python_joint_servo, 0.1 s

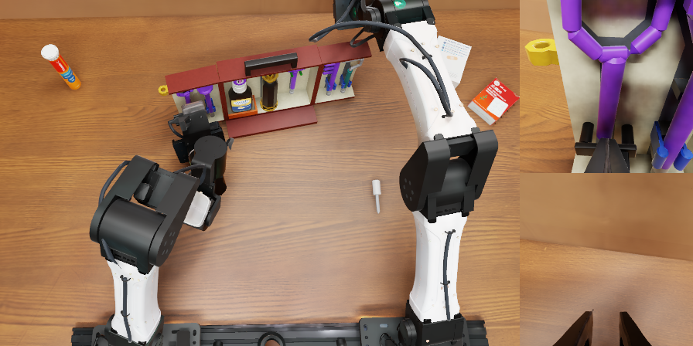R joints 9 136 133 -44 2 1, 623 -154 205, 70 9 -71, 14 -99 1, 20. L joints -22 121 39 64 -36 -12, 452 170 72, 93 25 -27, 27 -96 1, 0. Camera 31 36 919, 32 -1 -95, -3 -100 0
right.servo_j([0.161, 2.374, 2.326, -0.769, 0.026, 0.015])
right.gripper.move(0.020)
left.servo_j([-0.391, 2.104, 0.672, 1.109, -0.632, -0.209])
left.gripper.move(0.000)

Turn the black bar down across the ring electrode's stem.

left.servo_j([-0.398, 2.108, 0.669, 1.118, -0.626, -0.207])
